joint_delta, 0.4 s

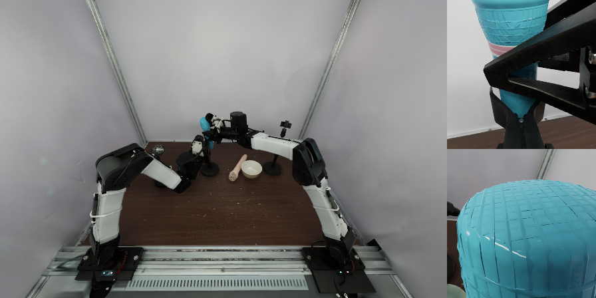R joints 40 132 116 7 -25 -23, 471 88 270, 42 90 -15, 88 -35 32, 35. L joints -44 117 54 73 -27 5, 430 89 209, 94 -29 15, -29 -96 -1, 28. Camera -187 11 670, 79 -2 -62, -1 -100 2

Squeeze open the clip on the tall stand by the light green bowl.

R504484476526507513465 L500500500500500500472
